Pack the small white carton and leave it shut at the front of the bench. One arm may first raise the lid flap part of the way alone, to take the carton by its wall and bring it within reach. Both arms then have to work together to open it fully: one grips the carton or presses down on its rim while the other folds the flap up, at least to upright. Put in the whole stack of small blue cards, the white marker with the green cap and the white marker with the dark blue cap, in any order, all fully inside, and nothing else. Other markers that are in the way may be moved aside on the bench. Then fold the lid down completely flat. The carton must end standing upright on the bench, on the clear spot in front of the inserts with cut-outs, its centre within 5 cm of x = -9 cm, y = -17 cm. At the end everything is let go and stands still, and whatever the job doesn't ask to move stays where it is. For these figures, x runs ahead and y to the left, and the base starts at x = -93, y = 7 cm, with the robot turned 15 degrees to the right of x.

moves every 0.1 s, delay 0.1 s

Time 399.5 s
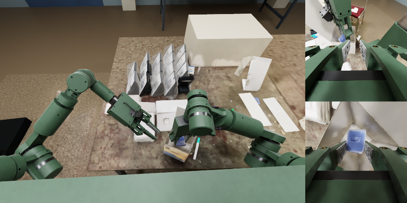C554 R529671316500600501597499524043e593616297 L499646314568567470461498408027e398619287 E498554

R501510499
R500509500
R500509500
R501508500
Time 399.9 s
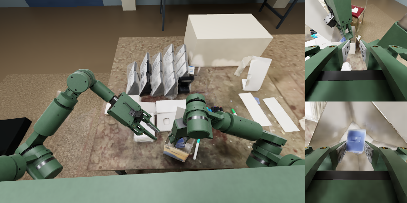C554 R529675316500600501597499524043e594618296 L499646314568567470461498408027e398619287 E498554

R501507500
R500507500
R500506499
R500504499
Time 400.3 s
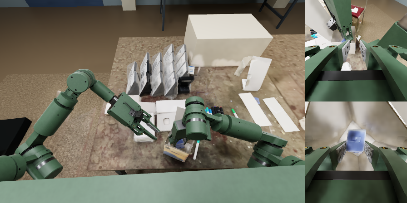C554 R529678316500600501597499524043e595618295 L499646314568567470461498408027e398619287 E498554

R500504500
R501504500
R501504500
R500504500
